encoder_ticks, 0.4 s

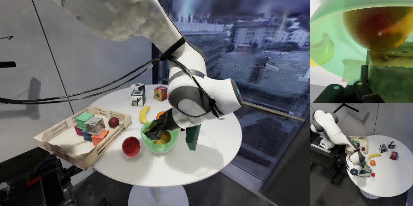R joints -32 38 8 -99 32 102 -155, 537 -99 73, -16 71 -68, -93 -34 -15, 53. Camera 260 -417 429, 60 64 -48, 72 -69 -1
1680,2485,2134,919,2417,3209,287,53

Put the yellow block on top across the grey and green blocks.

1639,2372,2173,858,2419,3091,329,14
